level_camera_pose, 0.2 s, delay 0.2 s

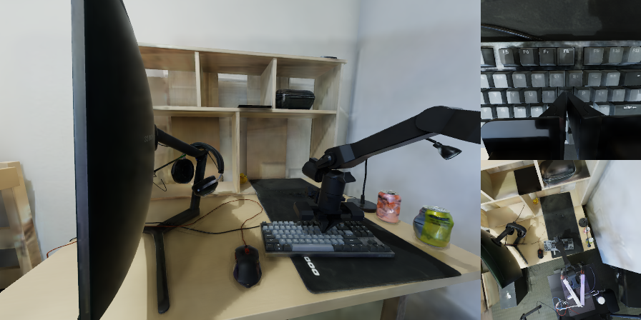R 265 298 439, 0 98 17, 100 0 -2, 0. Camera 343, 0 16 99, 100 0 0
R566574360500598517600500498000

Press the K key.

R562574354500599517600500499000
